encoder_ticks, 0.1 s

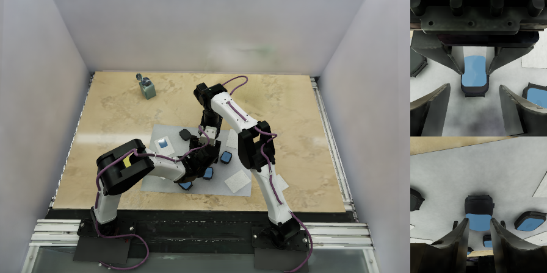R joints 33 142 131 -77 0 43, 371 -33 46, 1 1 -100, -16 -99 -1, 31. L joints -57 114 55 25 -43 -24, 336 -26 37, 89 -15 -43, -16 -99 0, 65. Camera -156 -34 966, 50 1 -86, 6 -100 2
2427,3667,3534,1173,2052,2532,31,1397,3349,2673,2336,1563,1775,65

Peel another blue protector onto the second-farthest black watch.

2426,3673,3537,1169,2050,2531,28,1399,3362,2674,2357,1564,1778,66
